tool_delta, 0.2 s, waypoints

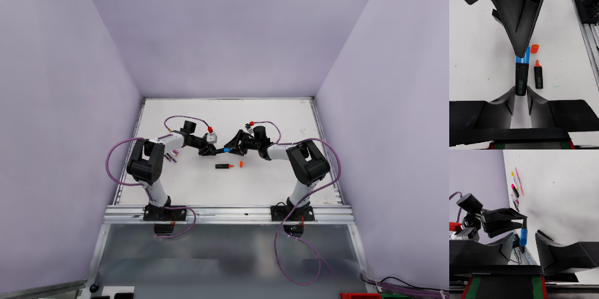R 14 872 484, -85 41 34, 43 90 -2, 54. L -63 899 481, 87 50 -1, 0 -2 -100, 25. Camera 975, -1 88 48, 100 1 0

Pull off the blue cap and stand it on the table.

R500500500500500500501 L500500500500500500489
